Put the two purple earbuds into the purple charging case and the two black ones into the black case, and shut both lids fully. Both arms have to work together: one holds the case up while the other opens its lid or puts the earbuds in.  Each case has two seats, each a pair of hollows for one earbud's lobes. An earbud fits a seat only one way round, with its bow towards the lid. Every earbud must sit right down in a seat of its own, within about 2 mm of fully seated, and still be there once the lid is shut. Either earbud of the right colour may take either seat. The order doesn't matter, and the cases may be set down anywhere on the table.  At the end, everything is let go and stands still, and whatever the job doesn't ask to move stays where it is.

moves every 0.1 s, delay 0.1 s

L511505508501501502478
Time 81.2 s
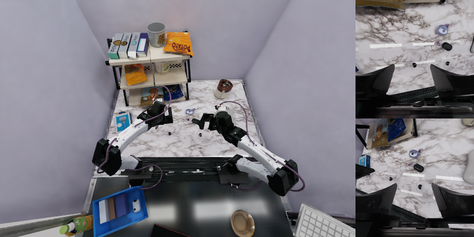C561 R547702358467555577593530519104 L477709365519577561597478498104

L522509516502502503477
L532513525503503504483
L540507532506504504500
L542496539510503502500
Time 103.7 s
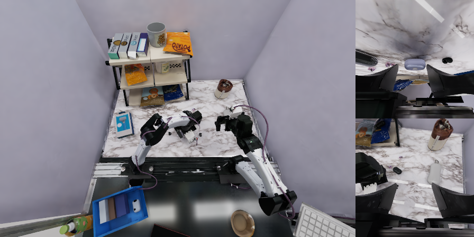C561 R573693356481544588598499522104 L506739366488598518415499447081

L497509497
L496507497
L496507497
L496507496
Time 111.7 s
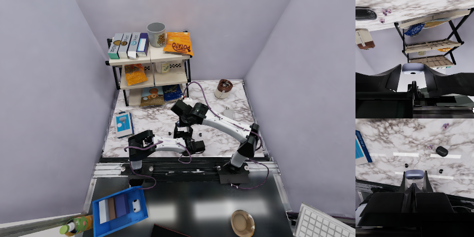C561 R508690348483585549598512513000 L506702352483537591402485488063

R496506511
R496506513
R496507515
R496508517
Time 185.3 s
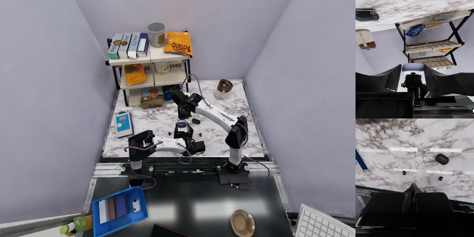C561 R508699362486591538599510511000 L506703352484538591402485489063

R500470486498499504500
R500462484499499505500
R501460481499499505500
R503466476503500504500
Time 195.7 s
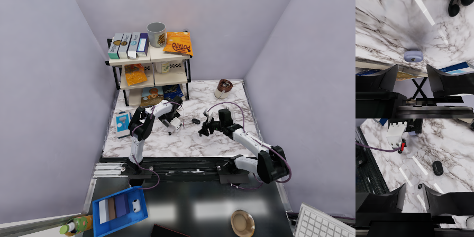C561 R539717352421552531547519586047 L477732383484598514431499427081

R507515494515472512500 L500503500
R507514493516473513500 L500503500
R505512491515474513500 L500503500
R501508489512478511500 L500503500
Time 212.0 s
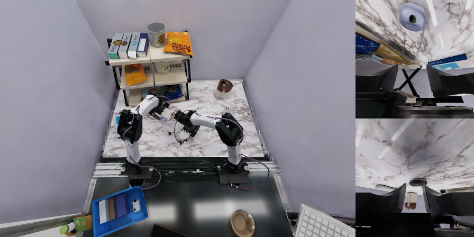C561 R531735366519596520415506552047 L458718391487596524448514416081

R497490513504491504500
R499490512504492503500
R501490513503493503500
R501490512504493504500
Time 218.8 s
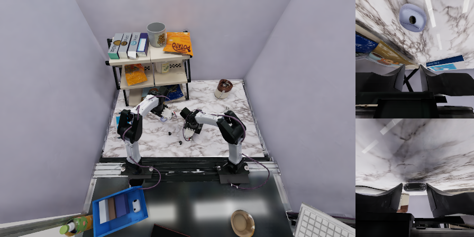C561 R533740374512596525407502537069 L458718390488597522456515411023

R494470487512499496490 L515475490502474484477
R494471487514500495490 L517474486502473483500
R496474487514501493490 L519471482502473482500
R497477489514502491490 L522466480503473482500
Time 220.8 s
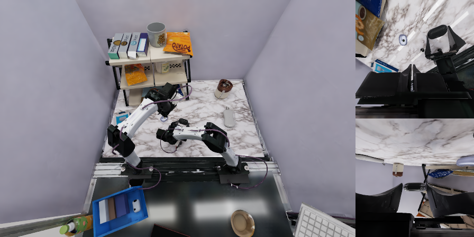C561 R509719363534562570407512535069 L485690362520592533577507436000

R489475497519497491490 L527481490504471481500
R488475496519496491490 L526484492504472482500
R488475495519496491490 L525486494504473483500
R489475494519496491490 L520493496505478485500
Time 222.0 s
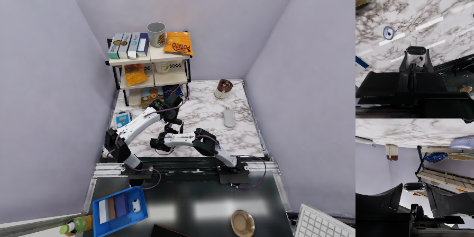C561 R500711359535538586406513532069 L494696355521590539595491469000

R497487498508497496490 L507492504507499495500
R497488499507497496490 L506489505507499495500
R499489499506497496490 L506486505507499495500
R499489499506497496490 L506485505507499495500
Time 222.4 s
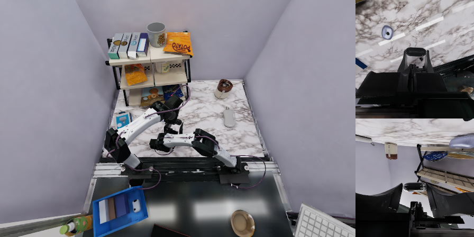C561 R499710359535537586406512532069 L494698355522589540595491469000

R499489499506498496490 L505485504507499495500
R499489499506498496490 L505486504507499496500
R499491499505498496490 L505487504506499496500
R499494499504498497490 L503491503504499497500
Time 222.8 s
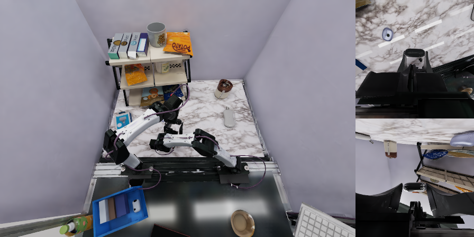C561 R499709359534533588406514532069 L495695355524587544595489469000

R500496500 L502497503
hold
hold
R501502500
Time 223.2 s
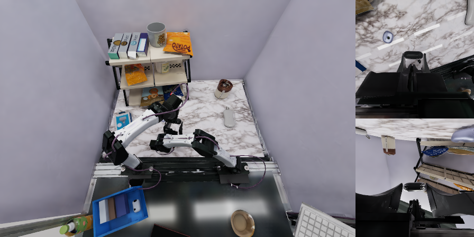C561 R499707359533530589406514531069 L496694356525585546595488470000

R502502500
R502502500
R502502500
hold
hold
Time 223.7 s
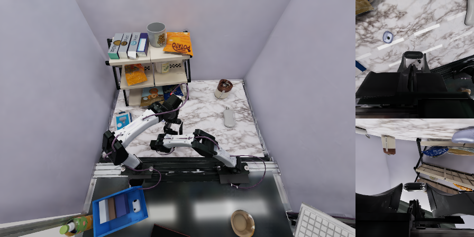C561 R499708359534530589406515531069 L496694356525585546595488470000

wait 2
L500504499501501500500
L501507499503501498500
L501506499503501498500
L501504499503501498500
L504498500504501497500
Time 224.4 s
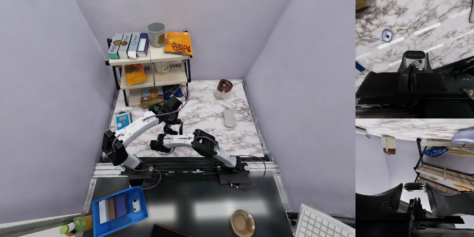C561 R499708359534530589406515531069 L495698355525586545595489470000

L504498500504501498500
L503499500503501498500
L503499500
L502498501
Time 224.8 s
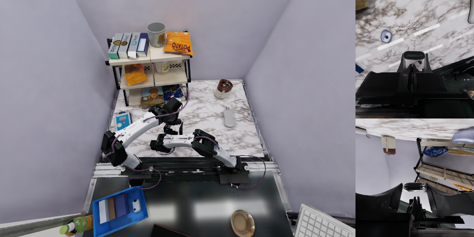C561 R499708359534530589406515531069 L496699355526585546594488469000

L502497500
L502495500
L501495500
L501495500
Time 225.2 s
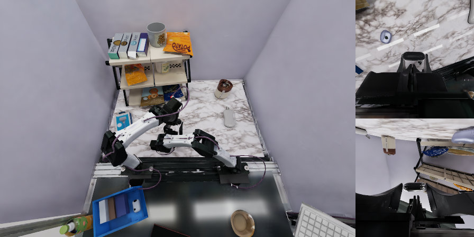C561 R499708359534530589406514531069 L496699356526585546594488469000

L501495500
L501496499
L501497499
hold
hold
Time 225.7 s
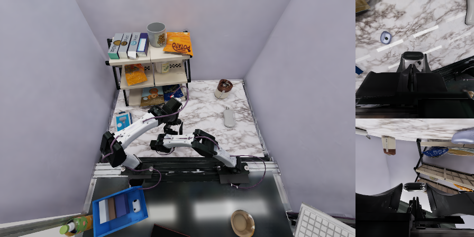C561 R499708359534530589406515531069 L496698355528583548594487468000

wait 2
L500503502
L501505504499500501500
L502506506
L503505509
L504506511
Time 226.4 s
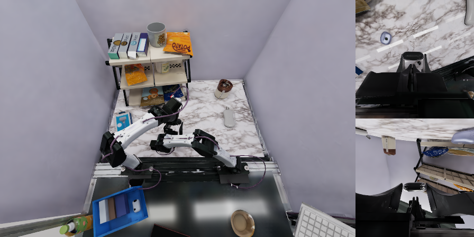C561 R499708359534530589406515531069 L497698356528583548594487469000

L505506513
L506503514
L506499516
L507496518
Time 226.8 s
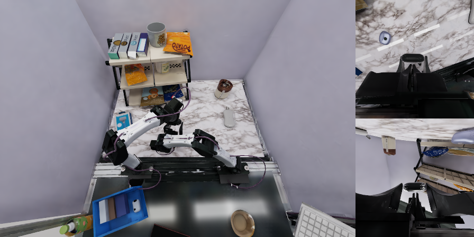C561 R499708359534530589406515531069 L497701357525585546594489469000

L508494519
L507494516
R498498499 L507494517
R497498498 L507494519
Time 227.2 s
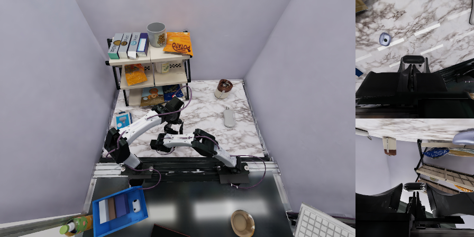C561 R500708360535531589406515532069 L498701358525585546594489468000

R497498498 L508495521
R498498498 L508495523
R497498498 L508494523503500498500
R497497499 L508494522504499497500
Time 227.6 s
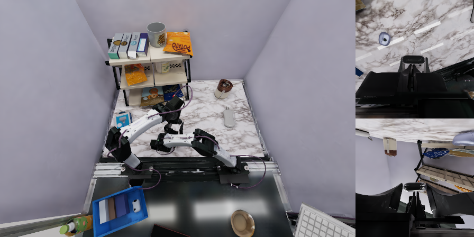C561 R500709359535532588406515532069 L498702358525587543594489468000

R497497499 L508493522505499497500
R497497499 L508493523505499497500
R497497499 L508493523505499497500
R497497499 L508493522505499497500
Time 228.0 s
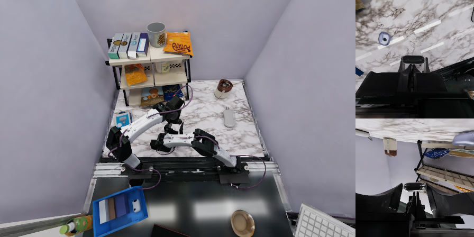C561 R500709359535532588406515532069 L498702358525587542594489468000

R497497499 L508493522505499496500
R497497499 L508493522506499496500
R497497499 L505491515506499496500
R498497499 L503489510506499496500
R498497499 L502489508506499496500
R498497499 L501488504505499497500
L500488502505499497500
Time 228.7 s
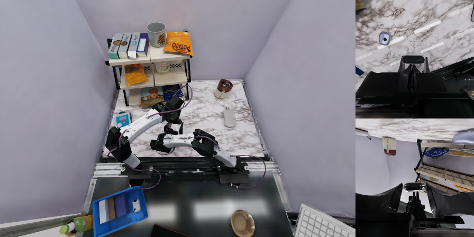C561 R499708359534530589406515531069 L497701358525587543594489467000

L500490502504498497500
R502501502 L499492500504498498500
R503502503 L499494500503498498500
R504503503 L499494497
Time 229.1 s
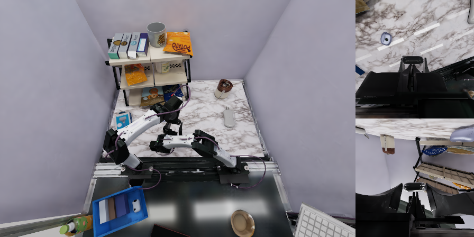C561 R498707358532529590405514529069 L497698358526585546594488468000

R505503503 L498495495
R504503503 L498495494
R504503503 L498497495
R503503501 L498499496
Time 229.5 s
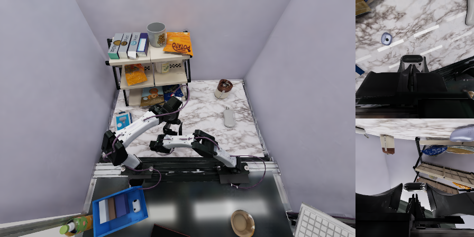C561 R498707358532529590405514529069 L497697357527584547594488468000

R503503501 L498500497
R503503501 L498501497
R503503501 L499500498
R502503501 L499500498
R502503501 L499500498
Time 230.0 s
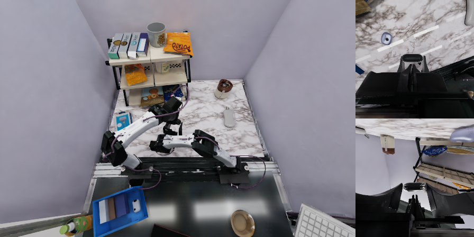C561 R498707358533530590406514530069 L497697356527584547594488469000

R501502500 L498500498
L498500498
L498500498
hold
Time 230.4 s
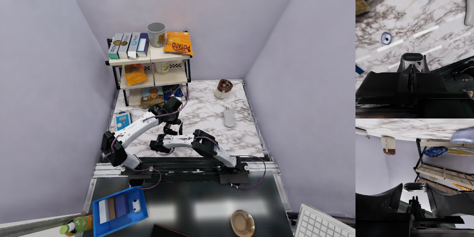C561 R499708359533530589406515530069 L496697356527584547594487469000

hold
hold
hold
hold
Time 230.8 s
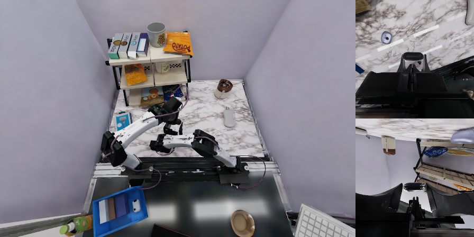C561 R499708358533530589406514530069 L496697356526584547594488469000

L501502502
L502503504
L503503507
L504504509
L505504512
L506504515
L508504517
L509501519
L510496521
L511493522503502498500
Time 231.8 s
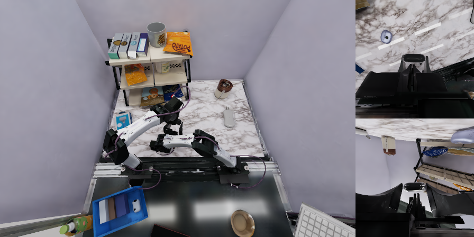C561 R499708358533530589406514530069 L496700357524586545595489470000

L511493519503502497500
L511495518502502497500
L510496519502502497500
L511495521502501497500
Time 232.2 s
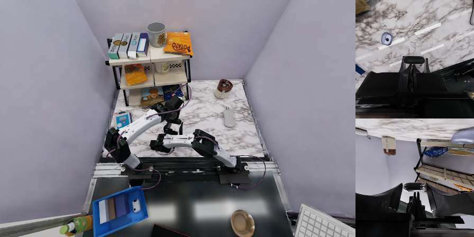C561 R499708359534531589406514531069 L497700359524586545595490469000

L511496523503501497500
L510495521503501497500
R498499499 L509496520504501497500
R498499499 L509496519504500497500
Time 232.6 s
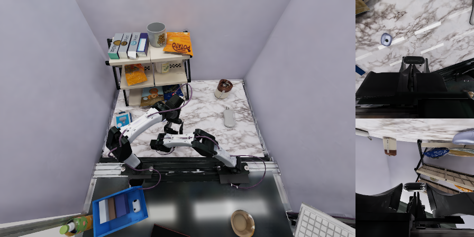C561 R500708359535532588406514532069 L498700360524587544594489469000

R498498499 L509496519504500497500
R498498499 L509496519504500497500
R498499499 L509496518504500497500
R498498499 L508497517504500497500
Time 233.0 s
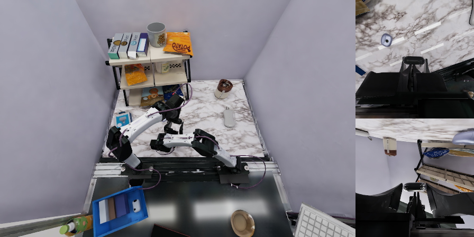C561 R500708359535532588406514532069 L498699361525586545594489469000

R498498499 L507499513503500498500
R498498500 L504502505
hold
R502500503 L500498499
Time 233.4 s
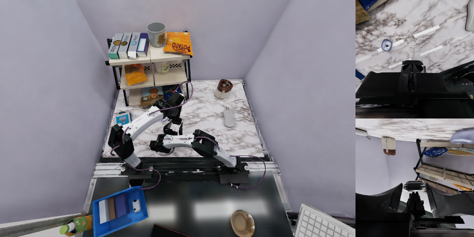C561 R499708358533531589406514530069 L500699365526585547594488469000

R502500503 L500498499
R502500503 L500498499
R502500502 L500498499
R501500502 L500498499
hold
